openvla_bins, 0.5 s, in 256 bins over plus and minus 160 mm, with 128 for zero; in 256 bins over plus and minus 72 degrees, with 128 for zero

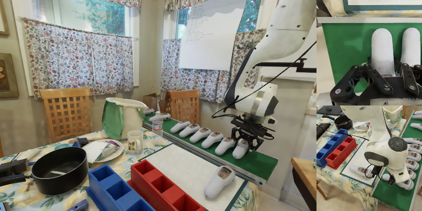R 417 222 770, -13 93 35, -66 -35 66, 51. Camera 471, 4 -96 -27

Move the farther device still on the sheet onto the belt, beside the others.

126 144 134 127 130 129 33
